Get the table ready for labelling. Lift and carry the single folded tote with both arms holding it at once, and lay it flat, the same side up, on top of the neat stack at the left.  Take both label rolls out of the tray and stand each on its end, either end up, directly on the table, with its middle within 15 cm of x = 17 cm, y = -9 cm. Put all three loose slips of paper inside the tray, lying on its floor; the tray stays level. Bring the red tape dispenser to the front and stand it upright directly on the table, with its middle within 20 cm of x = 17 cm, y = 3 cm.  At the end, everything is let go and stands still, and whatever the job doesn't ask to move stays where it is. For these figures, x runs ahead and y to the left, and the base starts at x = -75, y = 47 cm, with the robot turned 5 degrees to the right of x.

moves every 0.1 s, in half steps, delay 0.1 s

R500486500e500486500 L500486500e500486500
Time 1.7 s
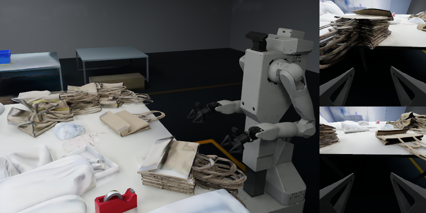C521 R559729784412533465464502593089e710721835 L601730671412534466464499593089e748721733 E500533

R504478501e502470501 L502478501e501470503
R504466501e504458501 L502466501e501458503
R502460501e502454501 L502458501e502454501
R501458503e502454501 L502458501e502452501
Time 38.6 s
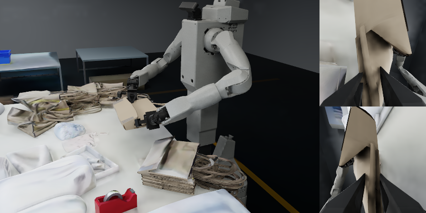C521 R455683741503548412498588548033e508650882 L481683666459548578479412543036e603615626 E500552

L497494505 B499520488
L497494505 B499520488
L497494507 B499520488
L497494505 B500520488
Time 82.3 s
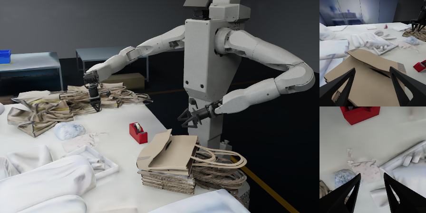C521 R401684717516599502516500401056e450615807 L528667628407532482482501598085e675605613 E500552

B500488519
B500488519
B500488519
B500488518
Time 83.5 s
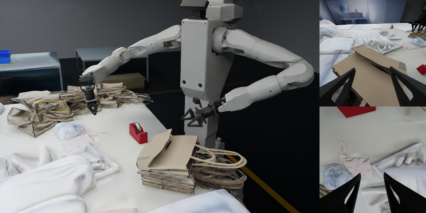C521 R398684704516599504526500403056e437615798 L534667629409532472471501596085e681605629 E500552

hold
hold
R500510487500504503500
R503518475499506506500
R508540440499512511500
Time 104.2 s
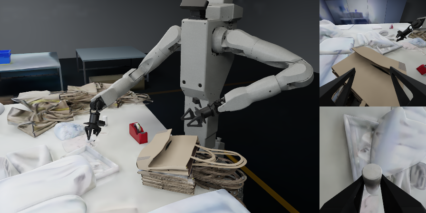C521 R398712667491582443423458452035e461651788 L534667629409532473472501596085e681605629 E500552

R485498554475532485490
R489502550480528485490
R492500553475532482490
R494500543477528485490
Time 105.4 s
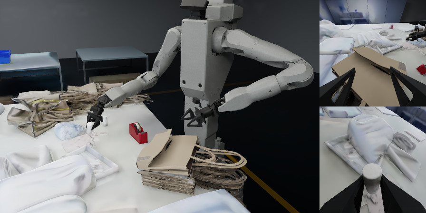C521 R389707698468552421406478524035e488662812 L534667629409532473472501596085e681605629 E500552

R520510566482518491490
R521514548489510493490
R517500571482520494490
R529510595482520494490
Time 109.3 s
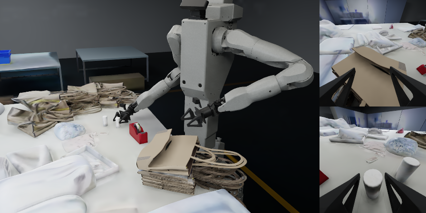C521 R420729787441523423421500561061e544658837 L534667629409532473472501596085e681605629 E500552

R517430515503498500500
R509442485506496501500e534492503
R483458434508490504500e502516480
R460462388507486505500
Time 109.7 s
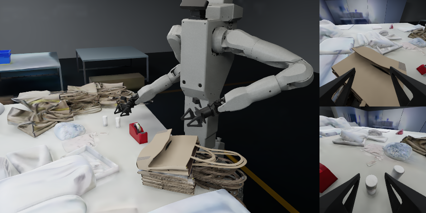C521 R421717788442527423420496560061e547654840 L533667630409532473472501596085e681605629 E500552

R444472365508484506500
R432464367510482510500
R428464371510484510500
R431468371509484508500e411528464
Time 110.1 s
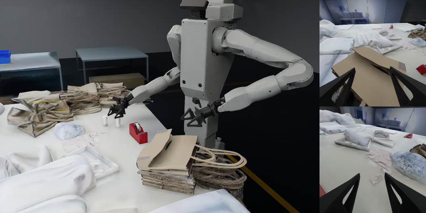C521 R410713762450531419414490550061e536659835 L533667630409532473472501596085e681605629 E500552

R436472371512482508500
R439474374513480510500
R441480393517474512500
R443486408521472514500
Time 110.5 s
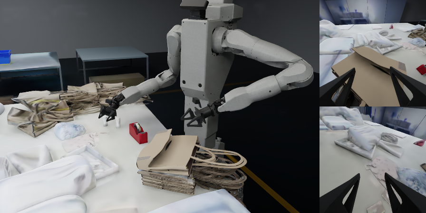C521 R400709737461536415408481535061e517662829 L533667630409532473472501596085e681605629 E500552

R449492425528464516500
R456496433531460516500
R464504449536452519500
R464506459538448521500
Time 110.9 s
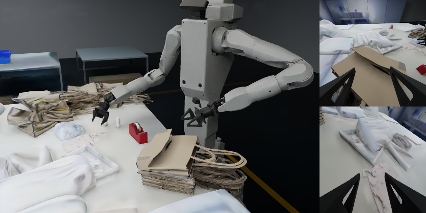C521 R394711723480552417405468502061e495658825 L533667630409532473472501596085e681605629 E500552

R471512474543442524493
R473516483546438527493
R476512486541442526500
R477504493527462517500
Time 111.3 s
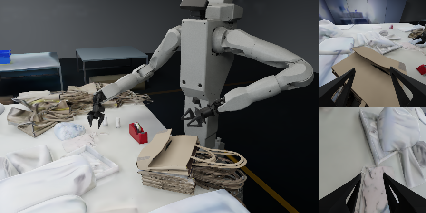C521 R393716719503574433421461453054e475649821 L533667630409532473472501596085e681605629 E500552

R480504491525464515500
R488506494520470512500
R496522498529464513500
R489508493519472510500
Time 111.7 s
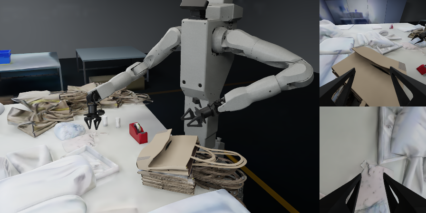C521 R391718718509584446435464433054e466645816 L534667629409532473472501596085e681605629 E500552

R488512492527464514500
R487502487520470512500
R486508489525464515500
R490506490519470510500
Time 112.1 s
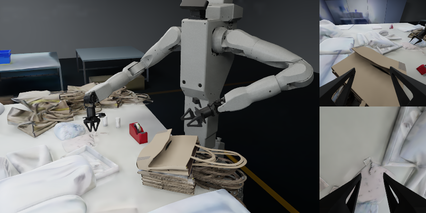C521 R390721717511593466458473413054e460643808 L533667630409532473472501596085e681605629 E500552

R492516491529462513500
R493508488519472510500
R495518484526462513500
R495526478531452516500
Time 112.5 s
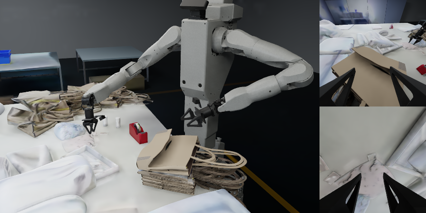C521 R388724718509598484478486403054e456642801 L533667630409532473472501596085e681605629 E500552

R497554484529462513500
R504564471509480505500
R506558485503492500500e501510463
R504546499e497502477
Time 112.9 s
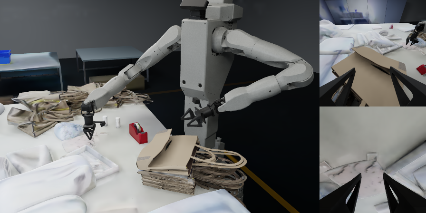C521 R387734714503600500501500400054e455644791 L534667629409532473472501596085e681605629 E500552

R500522500
R494504499
R498498494
R501500494
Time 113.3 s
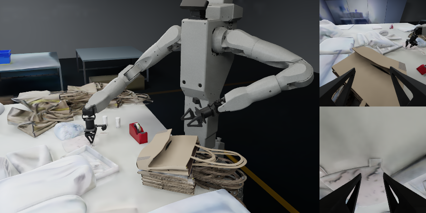C521 R388738715504600502501502400054e455644789 L534667629409532473472501596085e681605629 E500552

R503502497
R503504500
R503504500
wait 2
R516514497500500500493
R532526492500498500493
R530536489
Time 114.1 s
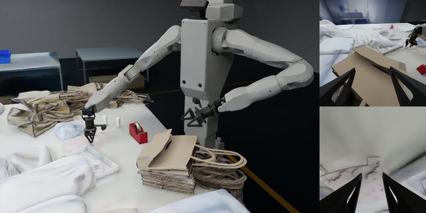C521 R388738714502600500502500400046e455645788 L534667629409532473472501596085e681605629 E500552

R526550494
R517542499
R507526502
R500514500
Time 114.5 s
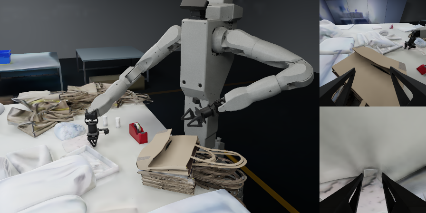C521 R393745713504600501503501400046e456646787 L534667629409532473472501596085e681605629 E500552

R497512503e492494496
R497510503e492494499
R495508504
R500500500500500500500 B500500500
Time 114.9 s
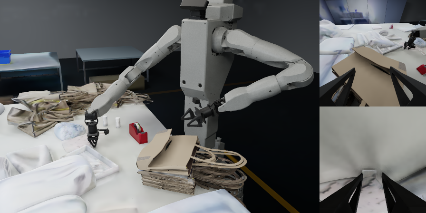C521 R392744711504600500504500400047e456646786 L534668629409532473472501596085e681605629 E500552

R500500500500500500500
hold
hold
hold
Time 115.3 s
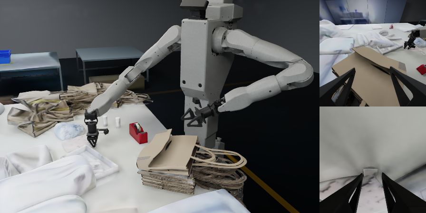C521 R392744712503600500504500400047e456646786 L534668629409532473472501596085e681605629 E500552

hold
R500494500500500500481
R500488500500500500481
R501490502500500500491
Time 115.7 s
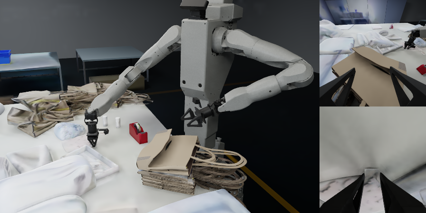C521 R393743710504600500505499400026e456646786 L534668629409532473472501596085e681605629 E500552

R495496507
R495500509501502502523
R498502507502502499522
R498502507502502499513
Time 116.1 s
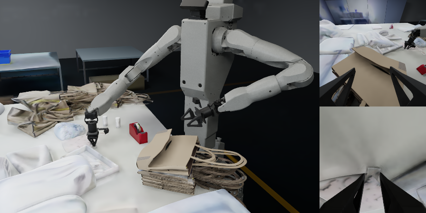C521 R393743711504600500504499400048e456646787 L534668629409532473472501596085e681605629 E500552

R498502504
hold
hold
hold
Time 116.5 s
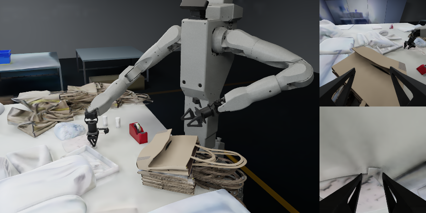C521 R393743711504600500504500400049e455645787 L534668629409532473472501596085e681605629 E500552

R500490500
R500478500
R497448500
R496428501
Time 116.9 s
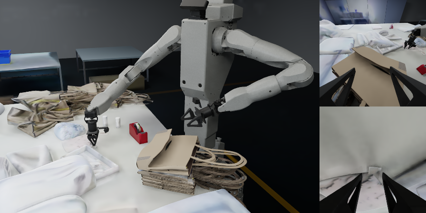C521 R393740711505600500504500400049e455644788 L534668629409532473472501596085e681605629 E500552

R493428511500502503505e477464545
R492438519500504503505e479464543
R494496518
R498550510
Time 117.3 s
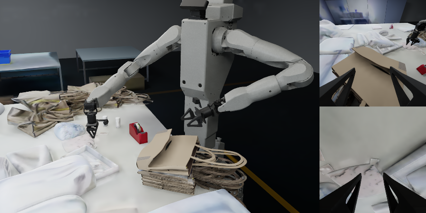C521 R391726713503600499502499400053e452640794 L534668629409532473472501596085e681605629 E500552

R508564501
R524552491
R511522488
R502508496
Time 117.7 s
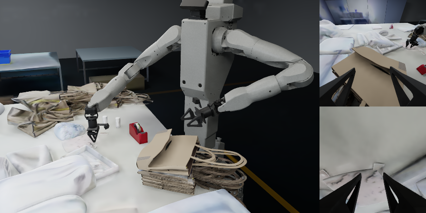C521 R393737714504600501502501400053e453642793 L534668629409532473472501596085e681605629 E500552

R496500498
R496500498
R496500498
hold
hold
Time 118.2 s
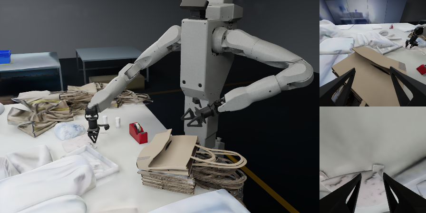C521 R393737714504600501502500400053e454642792 L534668629409532473472501596085e681605629 E500552

hold
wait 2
R499502493501506502500
R497504487501510502500
R495510478500516500500
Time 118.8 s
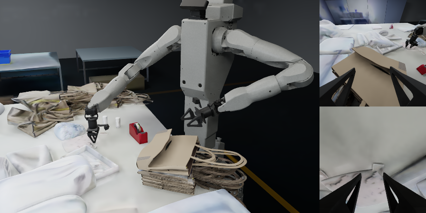C521 R392737714503600501499501400053e454643791 L534668629409532473472501596085e681605629 E500552

R500516469499518498500
R504520476499512498500
R507520487
R505512496
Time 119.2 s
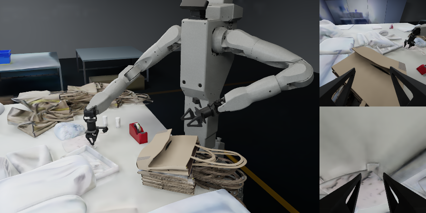C521 R392740710504600500491500400053e455645787 L534668629409532473472501596085e681605629 E500552

R502506499
hold
hold
hold
R502504499
R502504499
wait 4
R503514500500502500493
R507528499502502499493
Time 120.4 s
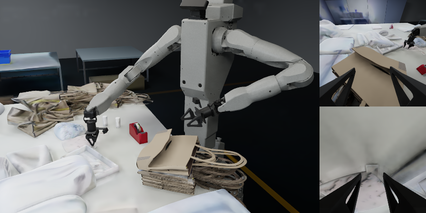C521 R392741710504600500491500400052e455645786 L534668629409532473472501596085e681605629 E500552

R508530501
R507524496
R502512496
R497506500
